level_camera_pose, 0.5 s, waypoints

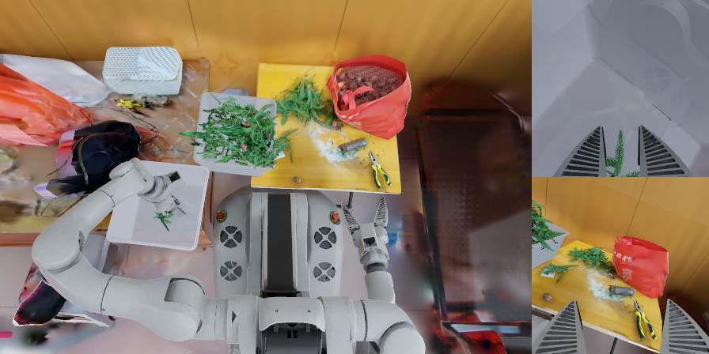R 324 1147 362, 2 36 93, 94 -33 10, 119. L -312 1299 381, 21 98 -3, 54 -14 -83, 48. Camera 1333, 0 93 36, 100 0 0
R581787341502536593594467510119 L422825345521598497554486417048

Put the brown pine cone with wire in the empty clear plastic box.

L433782352479598503555514417050
